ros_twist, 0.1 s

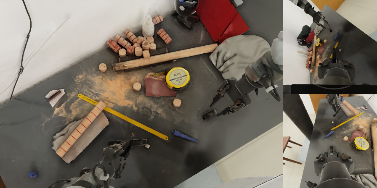R 257 -249 36, -12 53 -84, 99 13 -5, 35. L 265 30 58, 37 -62 -69, -75 25 -62, 18. Camera 148 42 1098, 22 -10 -97, -40 -92 0

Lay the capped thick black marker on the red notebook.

right_twist: {linear: {x: -0.009, y: 0.019, z: -0.042}, angular: {x: 0.00, y: 0.00, z: 0.00}}
right_gripper: {position: 0.035}
left_twist: {linear: {x: 0.000, y: 0.000, z: 0.000}, angular: {x: 0.00, y: 0.00, z: 0.00}}
left_gripper: {position: 0.000}
